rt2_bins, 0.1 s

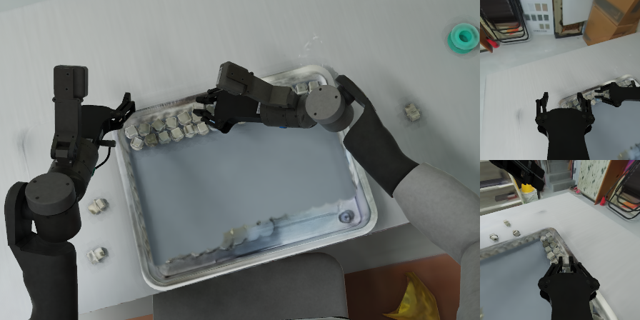R 472 68 82, 25 84 -48, 96 -29 0, 16. L 462 221 200, 79 -13 -60, -17 -99 -1, 72. Camera 127 22 1134, 22 -2 -98, -8 -100 0

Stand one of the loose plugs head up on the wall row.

0 128 129 127 130 126 128 255 128 128 128 128 128 128 0
